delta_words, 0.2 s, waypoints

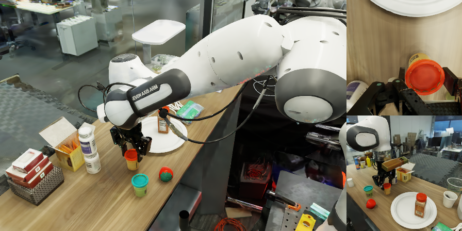R -133 644 699, -1 100 1, 89 1 -45, 51. Camera 702, 0 57 82, 100 0 0

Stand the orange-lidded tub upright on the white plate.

R right 32 up 55 away 64 tipright 1 close 40
